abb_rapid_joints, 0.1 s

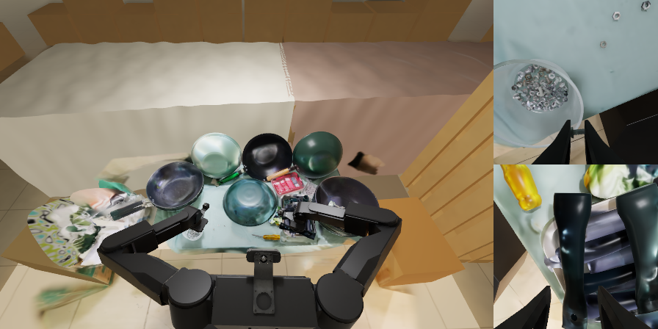R joints -77 45 107 -101 -71 10 66, 387 -196 90, 0 0 -100, 95 -32 0, 42. L joints 59 -60 -85 107 78 23 -71, 364 296 88, -1 -3 -100, -42 -91 3, 12. Camera -107 37 1171, 64 2 -77, 2 -100 -1
T_ROB_R: MoveAbsJ [-77.4,44.6,106.6,-100.7,-71.0,9.7,66.4], vmax, fine, tool0;
T_ROB_R: g_MoveTo 42.1;
T_ROB_L: MoveAbsJ [59.3,-60.3,-85.1,107.1,77.6,22.5,-71.4], vmax, fine, tool0;
T_ROB_L: g_MoveTo 12.1;

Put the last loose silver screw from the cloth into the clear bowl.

T_ROB_R: g_MoveTo 42.4;
T_ROB_L: MoveAbsJ [60.9,-61.8,-86.3,102.2,74.8,9.8,-70.9], vmax, fine, tool0;
T_ROB_L: g_MoveTo 0.0;
